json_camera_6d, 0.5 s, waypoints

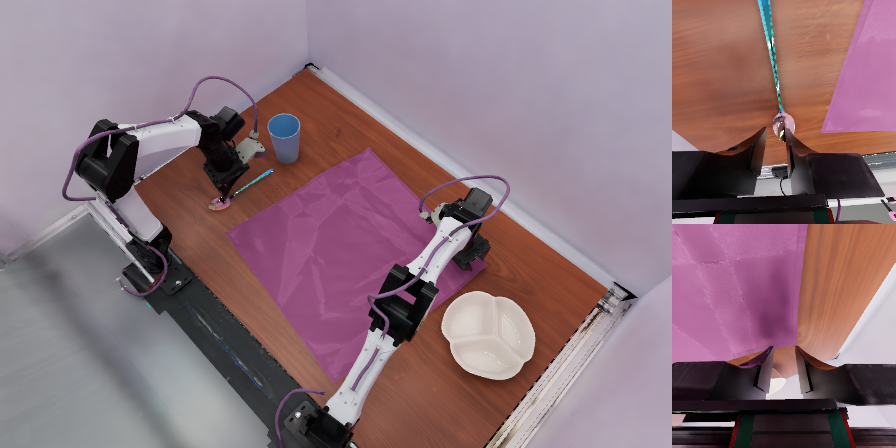R 341 91 1289, 27 32 91, 76 -65 0, 33. L -300 -97 1388, 15 42 89, 56 71 -43, 26. Camera 1192, 0 -51 -86
{"right": {"position": [0.341, 0.091, 1.289], "rotation": [-0.587, -0.693, 0.418, 0.764, -0.645, 0.003], "gripper": 0.033}, "left": {"position": [-0.300, -0.097, 1.388], "rotation": [0.812, -0.568, 0.133, 0.563, 0.706, -0.429], "gripper": 0.026}}

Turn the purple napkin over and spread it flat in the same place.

{"right": {"position": [0.341, 0.091, 1.290], "rotation": [-0.587, -0.693, 0.418, 0.764, -0.645, 0.003], "gripper": 0.033}, "left": {"position": [-0.179, -0.197, 1.302], "rotation": [0.968, -0.212, -0.130, 0.160, 0.932, -0.324], "gripper": 0.027}}
